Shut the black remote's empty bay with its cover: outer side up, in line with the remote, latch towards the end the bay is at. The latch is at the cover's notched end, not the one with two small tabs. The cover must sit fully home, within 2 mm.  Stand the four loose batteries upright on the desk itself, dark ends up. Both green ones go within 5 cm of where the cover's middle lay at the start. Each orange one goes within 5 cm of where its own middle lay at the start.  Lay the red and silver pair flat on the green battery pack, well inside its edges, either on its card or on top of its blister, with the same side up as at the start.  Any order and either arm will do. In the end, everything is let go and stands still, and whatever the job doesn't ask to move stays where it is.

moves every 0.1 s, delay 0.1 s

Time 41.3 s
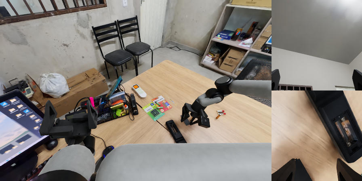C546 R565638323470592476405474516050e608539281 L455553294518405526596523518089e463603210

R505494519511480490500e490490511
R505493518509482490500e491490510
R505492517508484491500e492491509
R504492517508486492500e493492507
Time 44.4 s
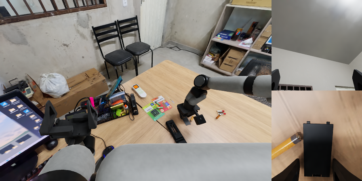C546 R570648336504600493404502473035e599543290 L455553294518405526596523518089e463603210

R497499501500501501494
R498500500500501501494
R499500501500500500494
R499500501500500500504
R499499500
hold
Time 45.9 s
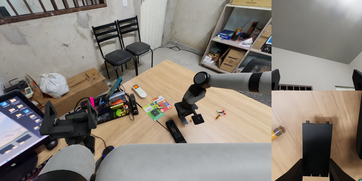C546 R562641333501600494404499471031e601538288 L455553294518405526596523518089e463603210

R478484487504497499500
R488490492502498499500
R490493493503498499500
R489495492503498499500
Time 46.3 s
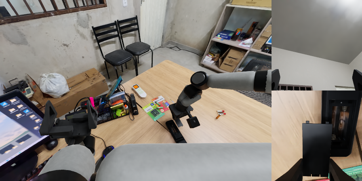C546 R553637329499600498405499467031e602535287 L455553294518405526596523518089e463603210

R485494489502497499500
R488494494502498499500
R491495496503498499500
R493496495
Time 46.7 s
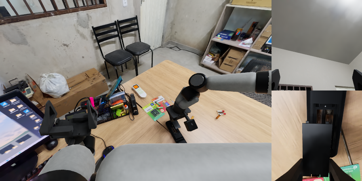C546 R548635325499600501406500465031e602534286 L455553294518405526596523518089e463603210

R496497496
R499500499
R501503500
R501506500
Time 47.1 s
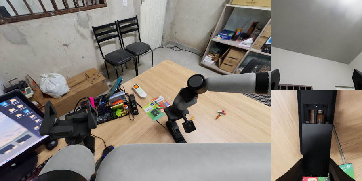C546 R545635324499600502406500465031e602534286 L455553294518405526596523518089e463603210

R502507500
R503506500
R503502499
R503500500
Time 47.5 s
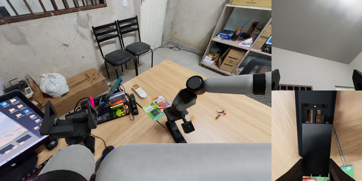C546 R545637324499600502406500465031e602535286 L455553294518405526596523518089e463603210

R502500500
R502500500
R502500500
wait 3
R505499494
R507499489
R506499490
R504501496
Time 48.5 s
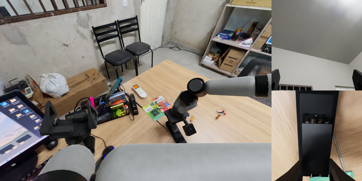C546 R547638322500600502407501464031e602535286 L455553294518405526596523518089e463603210

R501502499
R499504498499500500500
R499505498
R500506498498500500500
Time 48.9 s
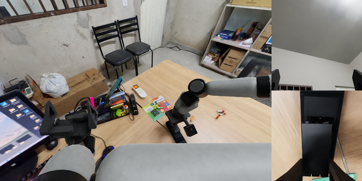C546 R548639322501600503407502464031e603535285 L455553294518405526596523518089e463603210

R499505498
R499505499498500500500
R499504499
R499503499497500500500
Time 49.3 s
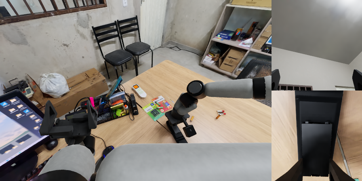C546 R548641322502600502406502465031e602537286 L455553294518405526596523518089e463603210

R498503498497500500500
R499502497
R498500498
R498499498
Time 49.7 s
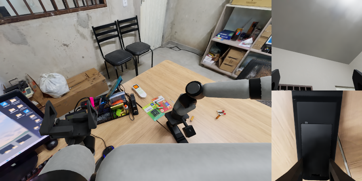C546 R548643322503600500407503464030e601538287 L455553294518405526596523518089e463603210

R498499498
R498498498
R498498498
R499498499
hold
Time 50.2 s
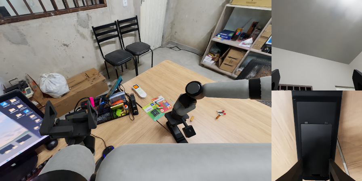C546 R548643321502600499407502464030e601538287 L455553294518405526596523518089e463603210

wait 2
R500498500
R500498500500500500514
R500498501500500500513
R500498501500500500509
